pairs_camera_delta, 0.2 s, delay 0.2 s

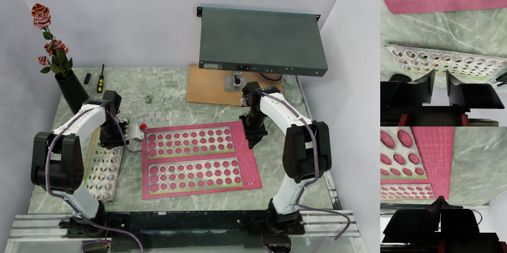R 232 68 982, -1 54 84, 100 -8 6, 0. L -307 66 1000, 4 48 87, 8 87 -49, 29. Camera 949, 1 -52 -85

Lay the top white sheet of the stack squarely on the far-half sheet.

R: position x=+5 y=-8 z=-4 rotation rx=+0.6 ry=-0.4 rz=-0.5 | L: position x=-15 y=+27 z=-10 rotation rx=-2.6 ry=+0.4 rz=+6.1 grip=-1
